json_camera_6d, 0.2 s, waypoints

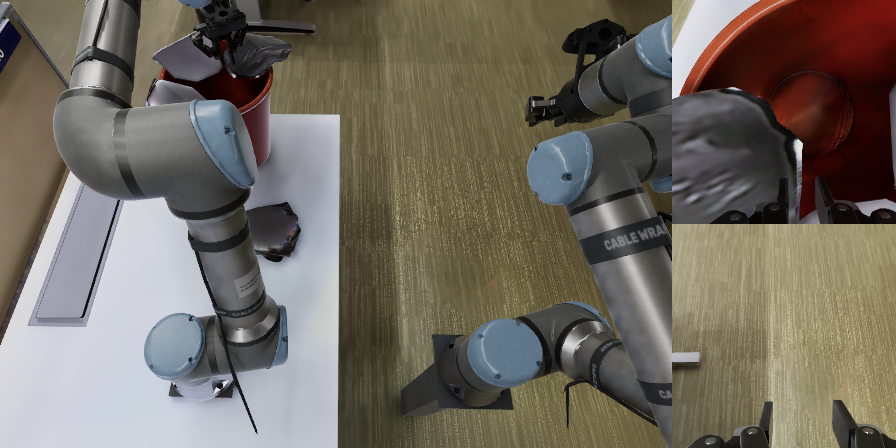R 387 -192 753, 2 2 100, 100 3 -2, 44. L -265 -399 995, -1 48 88, -87 43 -25, 22. Camera 1763, 1 -48 -88
{"right": {"position": [0.387, -0.192, 0.753], "rotation": [0.035, -0.999, 0.016, 0.999, 0.035, -0.018], "gripper": 0.044}, "left": {"position": [-0.265, -0.399, 0.995], "rotation": [0.498, 0.763, -0.412, -0.867, 0.434, -0.245], "gripper": 0.022}}

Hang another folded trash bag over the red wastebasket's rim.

{"right": {"position": [0.388, -0.192, 0.753], "rotation": [0.035, -0.999, 0.015, 0.999, 0.035, -0.021], "gripper": 0.045}, "left": {"position": [-0.234, -0.431, 0.983], "rotation": [0.499, 0.765, -0.407, -0.867, 0.439, -0.237], "gripper": 0.062}}
